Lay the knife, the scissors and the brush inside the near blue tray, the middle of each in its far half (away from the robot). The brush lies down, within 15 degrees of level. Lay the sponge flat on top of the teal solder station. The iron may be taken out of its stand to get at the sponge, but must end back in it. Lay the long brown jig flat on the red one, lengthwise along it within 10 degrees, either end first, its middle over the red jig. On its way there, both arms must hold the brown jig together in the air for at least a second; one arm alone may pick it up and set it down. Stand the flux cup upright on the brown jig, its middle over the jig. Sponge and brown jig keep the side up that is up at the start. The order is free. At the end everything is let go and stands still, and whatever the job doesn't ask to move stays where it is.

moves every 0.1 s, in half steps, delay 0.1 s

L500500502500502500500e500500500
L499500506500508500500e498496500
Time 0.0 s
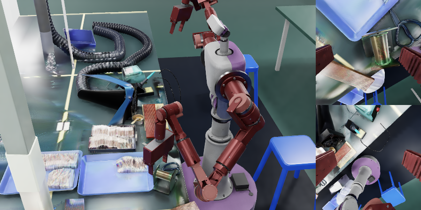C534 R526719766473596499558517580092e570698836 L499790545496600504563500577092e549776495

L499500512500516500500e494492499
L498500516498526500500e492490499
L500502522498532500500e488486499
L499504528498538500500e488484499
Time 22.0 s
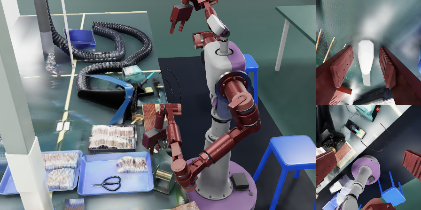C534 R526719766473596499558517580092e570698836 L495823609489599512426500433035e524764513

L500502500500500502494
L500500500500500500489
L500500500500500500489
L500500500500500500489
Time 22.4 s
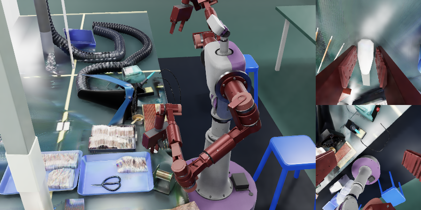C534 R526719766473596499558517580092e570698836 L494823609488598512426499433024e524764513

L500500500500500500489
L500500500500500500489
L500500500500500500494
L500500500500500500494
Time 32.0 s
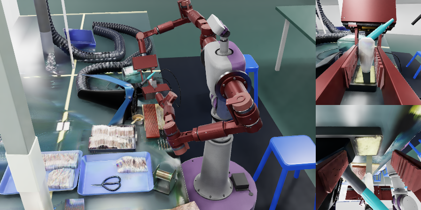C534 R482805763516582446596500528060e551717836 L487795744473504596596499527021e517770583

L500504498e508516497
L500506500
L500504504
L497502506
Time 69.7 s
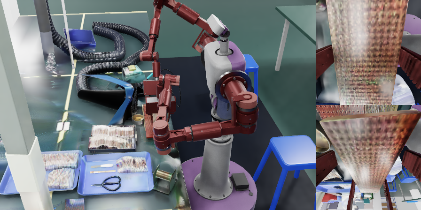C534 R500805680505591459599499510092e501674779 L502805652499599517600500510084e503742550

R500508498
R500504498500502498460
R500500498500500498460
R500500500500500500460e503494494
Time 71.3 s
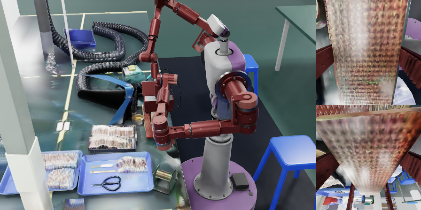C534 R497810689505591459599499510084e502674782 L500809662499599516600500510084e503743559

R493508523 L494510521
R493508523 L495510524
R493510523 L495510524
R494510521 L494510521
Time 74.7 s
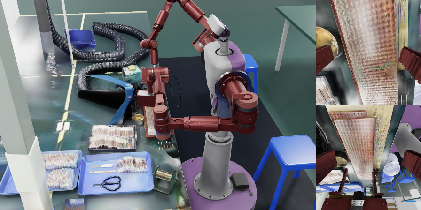C534 R496796708505591459600499509092e522673806 L491810673502599512599500484093e503737574

R505488509 L485488494493532507500
R505488509 L487488493493532507500
R505488507 L487488493493532505460
R505488507 L487488493493532507460
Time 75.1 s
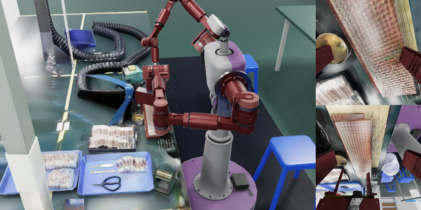C534 R498794709505591459600499509092e525673809 L487807672499600507591503460071e503732577

R505488509 L487488495493532507460
R505488509 L485490494493532507460
R505488507 L485490492493530507476
R505486507 L487488493493532505491
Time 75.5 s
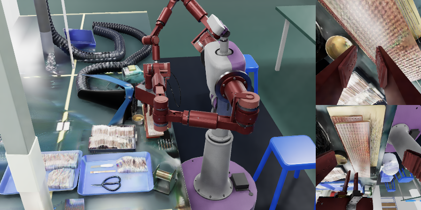C534 R499791711505591459600499509092e529672811 L485805670495600503578505438020e503729579

R503486508 L487488495493532505500
R503488508 L485488494493532507500e499474506
R505488507 L485488492493532507500e500472502
R505488507 L487488493493532507500
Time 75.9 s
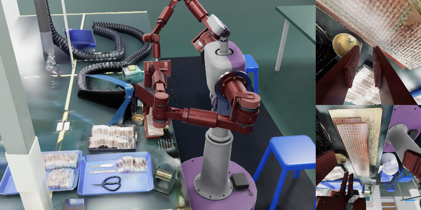C534 R500788713505591459600499509092e532672813 L481802668490600499560505420017e503725580

R505488509 L487488493493532507500
R505488509 L485488492493532507500
R505488507 L485488494493532507500
R505488507 L485490494493532507500
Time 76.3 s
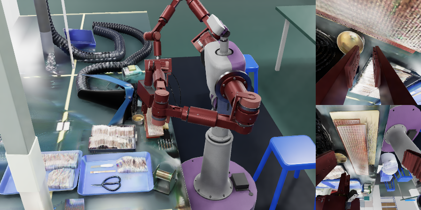C534 R501786714505591459600499509092e535672815 L479800668485599497540503409017e503722580

R505488509 L485488492493532505500
R505488509 L487488493493532505500
R502492504 L492494497498516504500
hold
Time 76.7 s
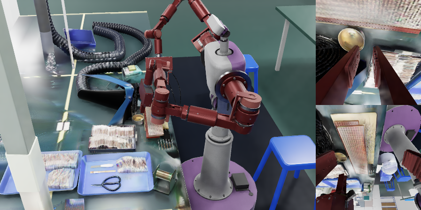C534 R502783716505591459600499509092e539672817 L476798666480598496518500402017e503720579

hold
hold
L496510502
L494520503
L494524503
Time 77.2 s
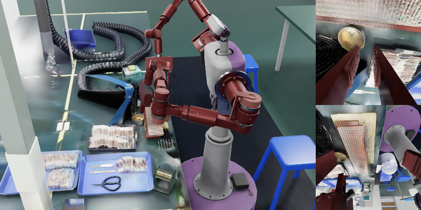C534 R502783716505591459600499509092e539672817 L475800666480598497518500402017e503720579

L494524503
L494524503498500502500
L496526504
L495524506
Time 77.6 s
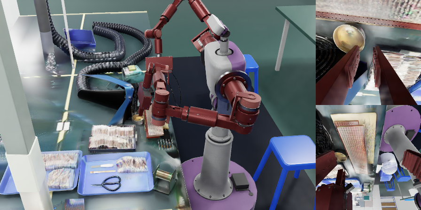C534 R502783716505591459600499509092e539672817 L473804667479598496518500402017e503723581

L493524505
L494524503
L496524504
L496526504
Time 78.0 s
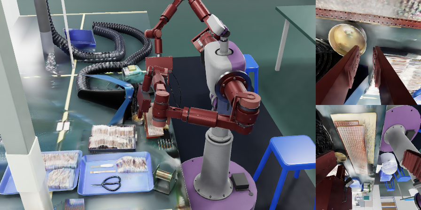C534 R502783716505591459600499509092e539672817 L472809668479598496518500402017e503725582

L496526502
L496524500
L496526500
L494526499
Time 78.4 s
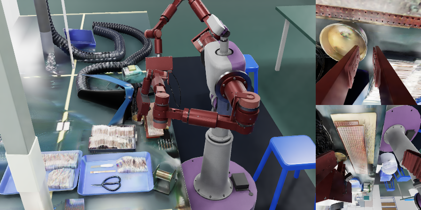C534 R502783716505591459600499509092e539672817 L471815668479598496518500402017e504728583

L494524497
L498516498
L500510500
L500504502500500500494
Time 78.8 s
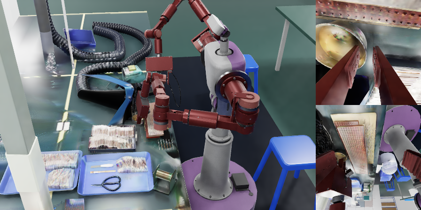C534 R502783716505591459600499509092e539672817 L470819668479598496518499402017e504730583

L500502500500500500494
L500500500500502500492
L500500500500502500493
L500500500500500500495
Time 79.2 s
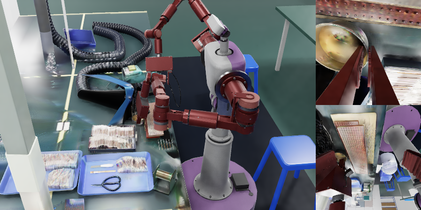C534 R502783716505591459600499509092e539672817 L470819668479598496518499402005e504731583

hold
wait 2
L500500500500500500504
L506464501
L510430501
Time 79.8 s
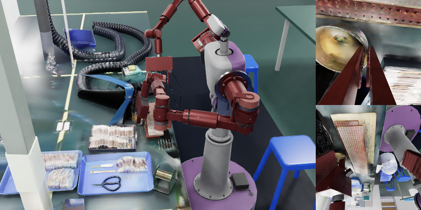C534 R502783716505591459600499509092e539672817 L470818668479598496518499402004e504730583

L532430505
L556444506
L534470502
L508494501
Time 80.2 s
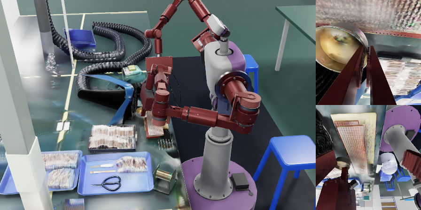C534 R502783716505591459600499509092e539672817 L479805669479598496517500401004e503723582

hold
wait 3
L510502501
L520504502500500498500
L524506503
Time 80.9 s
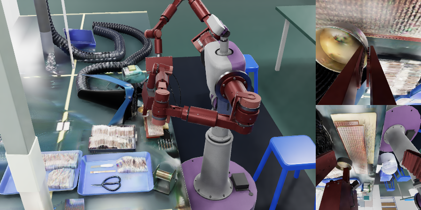C534 R502783716505591459600499509092e539672817 L480806669479598496517500402004e503723582

L524506503500500496500
L524506503
L524506503
L524506503500500498500
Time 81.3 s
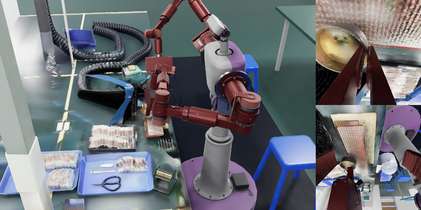C534 R502783716505591459600499509092e539672817 L484807669481598496518499402004e503724582

L524506503
L524506503500500496500
L524506503
L520512502
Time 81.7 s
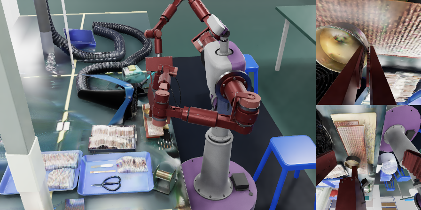C534 R502783716505591459600499509092e539672817 L489808670483598496518499402004e503724582

L518518502
L510512501
L504508500
L502504502500500500517
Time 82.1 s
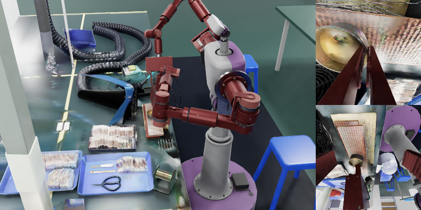C534 R502783716505591459600499509092e539672817 L492811670483599496518499402004e503726583

L500502502500500500517
L500500500500500500505
hold
hold
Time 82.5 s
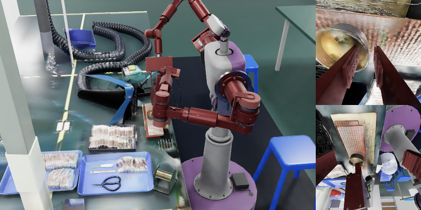C534 R502783716505591459600499509092e539672817 L493811670484599496518499402020e503725583

hold
L506460501
L512422503
L505420472500500500540
L496432439500500500540
L489434428500500500540
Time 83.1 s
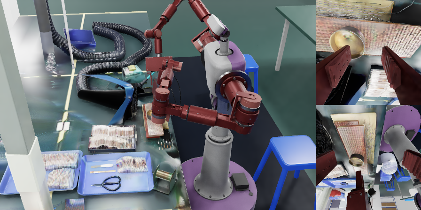C534 R502783716505591459600499509092e539672817 L494796665484599496517499402060e503719578

L489434428500500500532
L496464459500500500516
L497492490
hold
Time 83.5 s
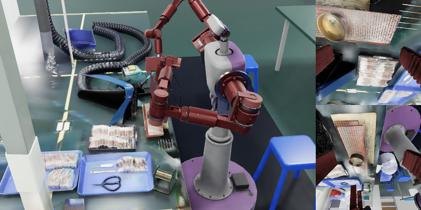C534 R502783716505591459600499509092e539672817 L493787655484599496518499402091e501714568

hold
hold
hold
hold
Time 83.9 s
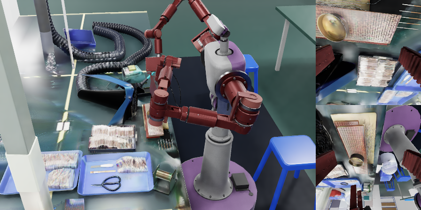C534 R502783716505591459600499509092e539672817 L493787655484599496518499402091e501714568

hold
hold
hold
hold
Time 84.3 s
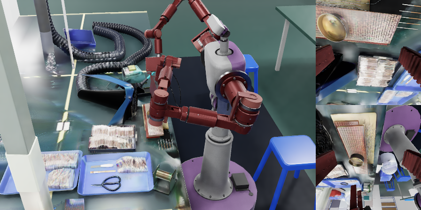C534 R502783716505591459600499509092e539672817 L493787655484599496518499402091e501714568

hold
hold
hold
hold
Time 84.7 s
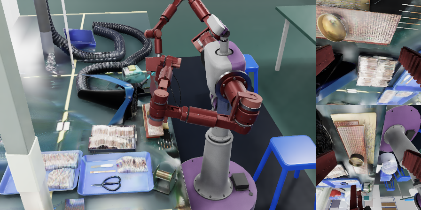C534 R502783716505591459600499509092e539672817 L493787655484599496518499402091e501714568

done
